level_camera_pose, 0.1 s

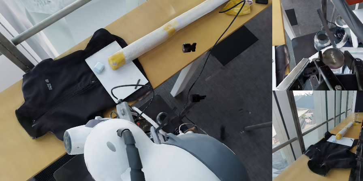R 40 902 145, 71 66 25, 34 -1 -94, 48. Camera 1091, 0 95 31, 100 0 0
R510726286571566525534499406048

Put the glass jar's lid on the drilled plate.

R503728283575566506508499400009
